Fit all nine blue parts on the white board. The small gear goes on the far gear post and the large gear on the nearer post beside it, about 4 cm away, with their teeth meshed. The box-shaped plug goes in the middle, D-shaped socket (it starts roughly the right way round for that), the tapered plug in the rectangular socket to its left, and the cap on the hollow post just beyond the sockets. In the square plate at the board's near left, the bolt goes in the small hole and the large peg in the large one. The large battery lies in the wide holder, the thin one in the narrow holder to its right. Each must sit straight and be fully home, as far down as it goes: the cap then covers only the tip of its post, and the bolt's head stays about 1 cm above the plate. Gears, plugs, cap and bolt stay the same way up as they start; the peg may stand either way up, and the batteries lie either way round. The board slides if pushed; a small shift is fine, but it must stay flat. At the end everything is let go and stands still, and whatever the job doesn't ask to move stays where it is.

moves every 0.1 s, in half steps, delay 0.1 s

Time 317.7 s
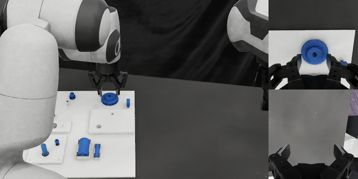C542 R579653409502600502489502401085e566572290 L478720484499600498600501500050e463586392

L504520510
L505516512
L504514510
L504510508
L504506504
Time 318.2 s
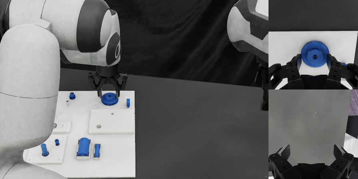C542 R579653409502600502489502401085e566572290 L478722485499600500600501500050e463587393

L504500504
L502498502
L502496502
hold
hold
